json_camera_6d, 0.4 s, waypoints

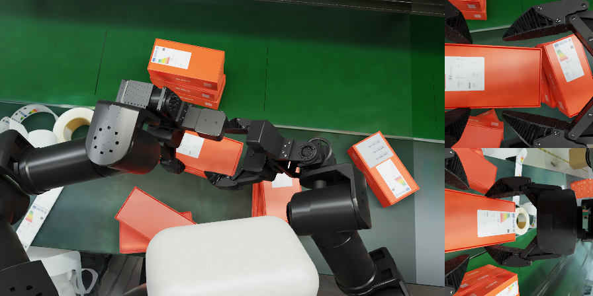R -28 6 895, -78 -8 62, 31 -92 26, 92. L -69 1 924, 24 35 91, -31 91 -27, 86. Camera 1126, 0 -28 -96
{"right": {"position": [-0.028, 0.006, 0.895], "rotation": [-0.546, -0.393, -0.740, 0.306, -0.916, 0.261], "gripper": 0.092}, "left": {"position": [-0.069, 0.001, 0.924], "rotation": [0.919, 0.216, -0.329, -0.310, 0.913, -0.266], "gripper": 0.086}}

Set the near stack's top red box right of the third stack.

{"right": {"position": [-0.033, 0.012, 0.916], "rotation": [-0.544, -0.401, -0.737, 0.307, -0.913, 0.270], "gripper": 0.092}, "left": {"position": [-0.069, 0.002, 0.924], "rotation": [0.919, 0.217, -0.329, -0.311, 0.913, -0.264], "gripper": 0.069}}
